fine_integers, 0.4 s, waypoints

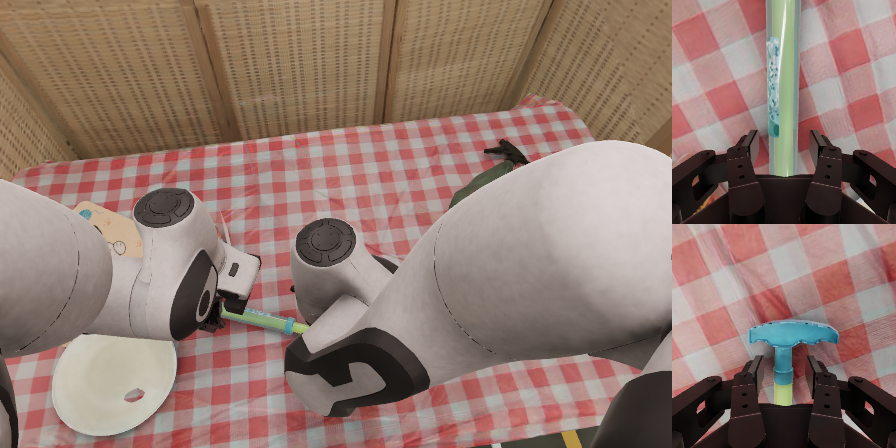R 386 -4 30, 0 0 -100, -95 31 0, 38. L 449 183 28, 0 0 -100, -95 32 0, 46. Camera 144 9 777, 53 -5 -85, -9 -100 1
38578,-376,2987,-18384,25457,-27,3788,44878,18279,2826,18326,-25493,-42,4609

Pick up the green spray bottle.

38832,-559,5904,-18594,25338,-8,7782,44890,18385,4169,18301,-25502,-107,4609
